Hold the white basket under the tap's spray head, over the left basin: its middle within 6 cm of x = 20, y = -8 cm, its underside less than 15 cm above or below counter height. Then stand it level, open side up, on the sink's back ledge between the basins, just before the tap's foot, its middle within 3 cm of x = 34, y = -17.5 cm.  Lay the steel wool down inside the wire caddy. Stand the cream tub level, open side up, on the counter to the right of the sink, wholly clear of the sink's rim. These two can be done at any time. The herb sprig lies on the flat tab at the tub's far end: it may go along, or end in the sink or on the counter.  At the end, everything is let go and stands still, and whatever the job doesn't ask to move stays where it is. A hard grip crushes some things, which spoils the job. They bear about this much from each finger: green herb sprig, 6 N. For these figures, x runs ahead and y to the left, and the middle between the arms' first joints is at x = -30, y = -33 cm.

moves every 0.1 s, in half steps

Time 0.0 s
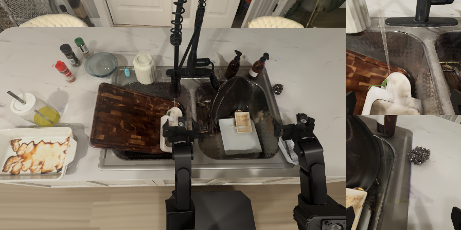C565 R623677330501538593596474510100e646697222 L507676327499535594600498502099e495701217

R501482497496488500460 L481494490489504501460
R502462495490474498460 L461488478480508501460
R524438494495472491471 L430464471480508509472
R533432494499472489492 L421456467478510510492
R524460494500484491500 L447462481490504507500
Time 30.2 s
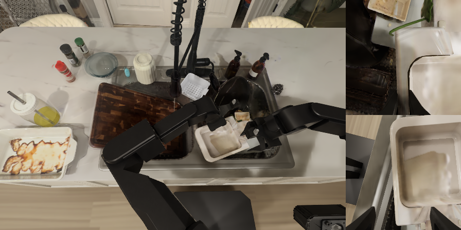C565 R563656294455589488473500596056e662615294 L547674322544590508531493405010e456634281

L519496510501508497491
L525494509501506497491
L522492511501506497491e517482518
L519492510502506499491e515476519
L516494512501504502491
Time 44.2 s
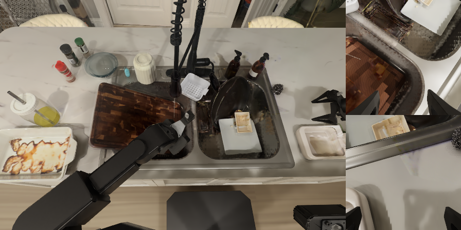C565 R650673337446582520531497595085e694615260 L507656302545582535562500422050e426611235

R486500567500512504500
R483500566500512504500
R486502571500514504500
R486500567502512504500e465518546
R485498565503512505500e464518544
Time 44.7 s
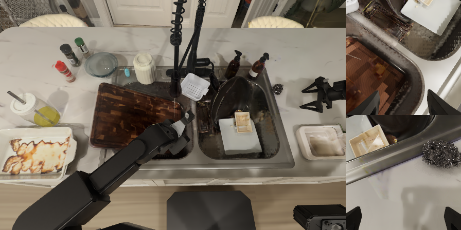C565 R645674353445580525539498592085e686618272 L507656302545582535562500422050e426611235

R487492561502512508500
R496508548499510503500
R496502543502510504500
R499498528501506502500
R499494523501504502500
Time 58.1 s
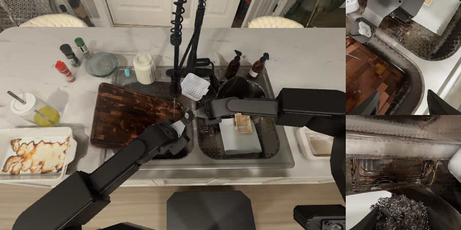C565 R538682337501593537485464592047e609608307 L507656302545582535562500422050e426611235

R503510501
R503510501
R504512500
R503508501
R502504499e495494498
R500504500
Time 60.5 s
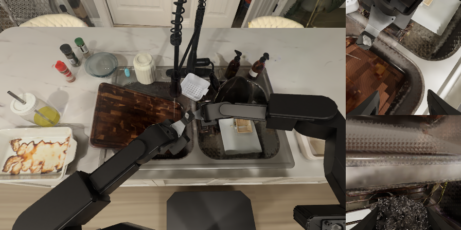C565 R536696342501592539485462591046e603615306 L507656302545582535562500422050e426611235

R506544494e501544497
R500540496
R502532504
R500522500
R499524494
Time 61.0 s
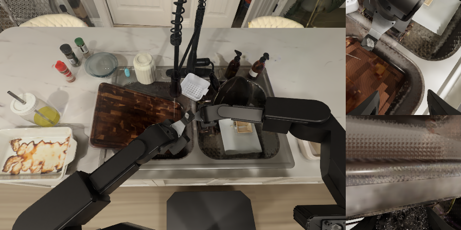C565 R537702343502592538485463592046e603620306 L507656302545582535562500422050e426611235

R499526494
R502530495
R502532495e500532496
R504532495e500534496
R500528491
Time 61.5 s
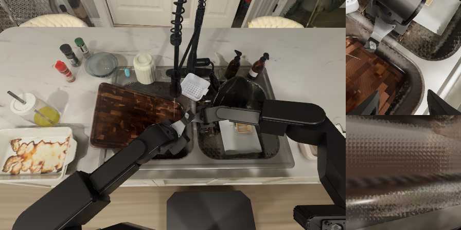C565 R537706343502593538485463592046e602624306 L507656302545582535562500422050e426611235

R500512496
R498506496
R496506493
R496506493
R496506493
R496508493
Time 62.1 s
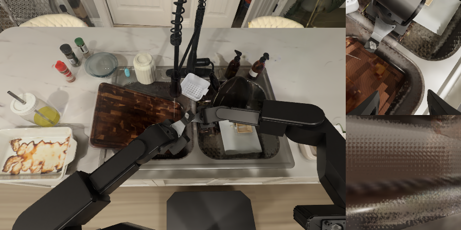C565 R537707343502593537485463592046e602625305 L507656302545582535562500422050e426611235

R499506494
hold
hold
hold
hold
R501500502499500498514
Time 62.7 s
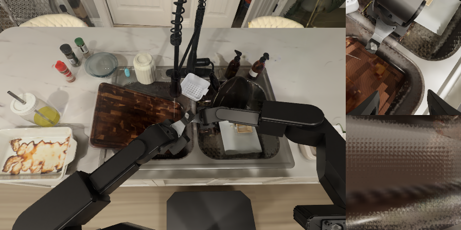C565 R537707342502593537485464592048e602625305 L507656302545582535562500422050e426611235

R501500502499500498510
R498500501500500500505
hold
hold
hold
R501478497
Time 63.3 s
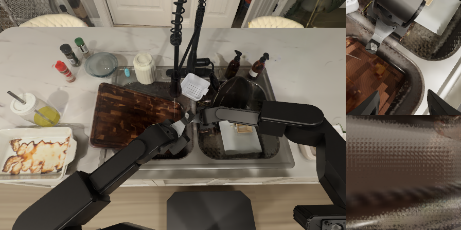C565 R537707342503593537484464592056e602625305 L507656302545582535562500422050e426611235

R502458492
R502436487
R509416495
R525410500499502507500
R529412491494500510500e570462508
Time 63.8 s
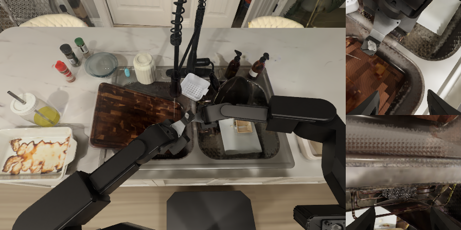C565 R536693337500594534484467593056e608618307 L507656302545582535562500422050e426611235

R538412486491500514500e582462504
R537410480487502518500
R536418487491500514500
R530430493495500512500
R520462496498500505500
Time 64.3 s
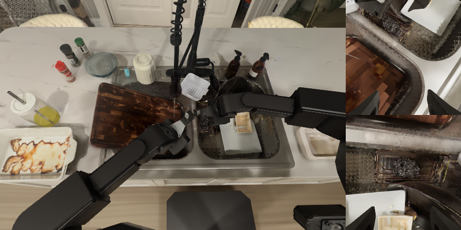C565 R541676331489596524488475596056e621611307 L507656302545582535562500422050e426611235

R515482503e517478498
R513492507e511482499
R516492509
R517498507
R517498507
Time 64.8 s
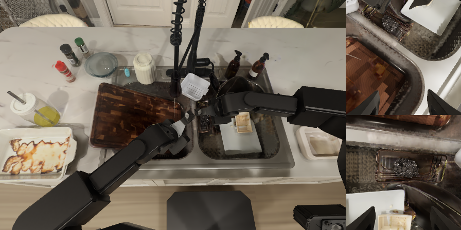C565 R542675331488596524487474596056e622610307 L507656302545582535562500422050e426611235

R514498506
R510498506
R504500503
hold
hold
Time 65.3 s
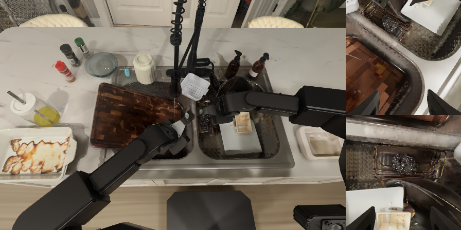C565 R543674332489596525488474596056e623609307 L507656302545582535562500422050e426611235

hold
hold
hold
hold
hold
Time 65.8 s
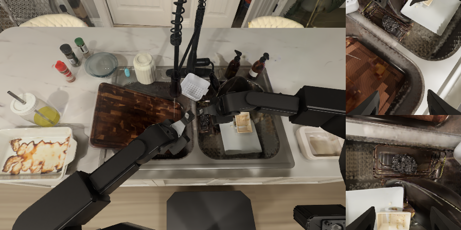C565 R543674332489596525488474596056e623609307 L507656302545582535562500422050e426611235

hold
hold
hold
hold
hold
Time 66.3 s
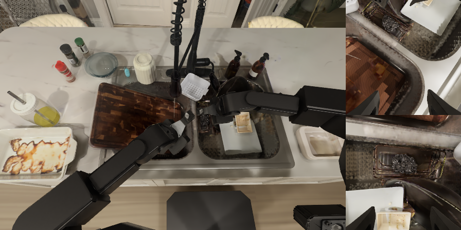C565 R543674332489596525488474596056e623609307 L507656302545582535562500422050e426611235

done
